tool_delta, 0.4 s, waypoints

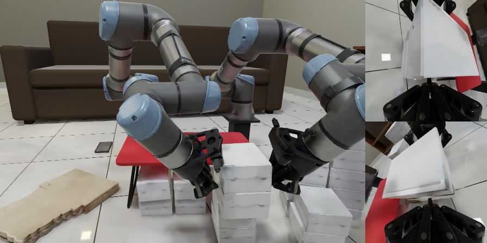R 83 331 538, 53 73 43, 2 50 -87, 0. L 221 326 542, -39 80 45, -3 -50 87, 1. Camera 569, 0 28 96, 100 -1 0

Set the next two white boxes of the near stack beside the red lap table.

R511532508501500498499 L492467499500501499499
